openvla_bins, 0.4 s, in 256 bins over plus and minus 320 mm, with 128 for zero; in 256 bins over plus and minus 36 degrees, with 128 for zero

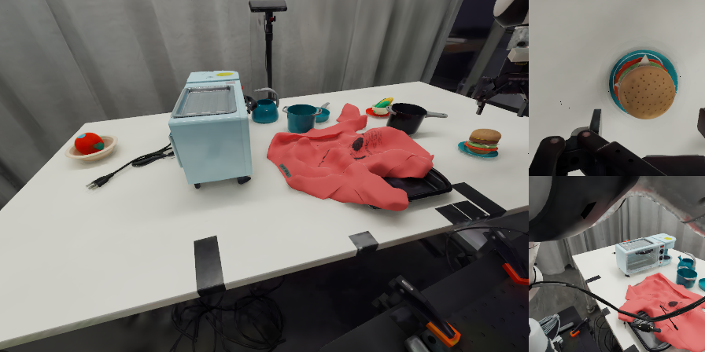R 693 -178 636, 3 88 47, -90 -18 40, 89. Camera 399, -4 -78 -62

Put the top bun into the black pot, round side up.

126 136 133 124 126 129 255
